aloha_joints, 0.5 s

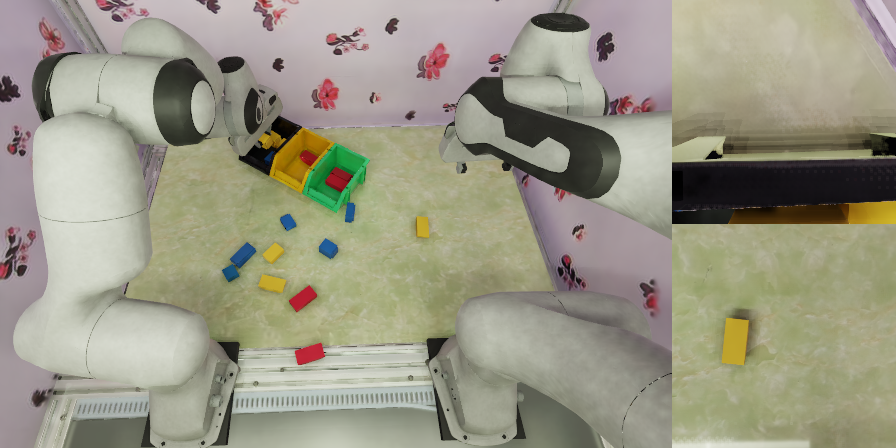R joints 0 -38 1 -158 -1 119 44, 327 -305 316, -2 -3 -100, 4 -100 3, 78. L joints -9 40 0 -107 -10 155 -11, 652 208 66, 13 -9 -99, 82 -55 16, 31. Camera -115 1 851, 51 -1 -86, -2 -100 0
[-0.156, 0.690, 0.006, -1.876, -0.172, 2.707, -0.193, 0.40, 0.001, -0.668, 0.019, -2.760, -0.020, 2.074, 0.775, 1.00]

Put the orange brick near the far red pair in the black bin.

[-0.153, 0.719, -0.001, -1.858, -0.177, 2.723, -0.190, 0.19, 0.001, -0.668, 0.019, -2.760, -0.020, 2.074, 0.775, 1.00]
